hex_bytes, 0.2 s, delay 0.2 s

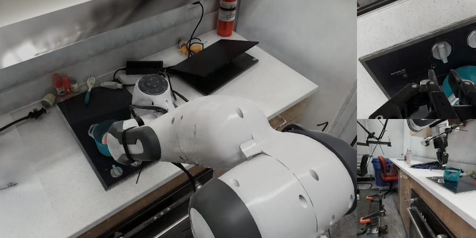R -118 778 593, -18 96 22, -95 -11 -28, 24. Camera 1077, 0 74 67, 100 0 0

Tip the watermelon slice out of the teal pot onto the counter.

7CC8287B28FF76E97AB9E
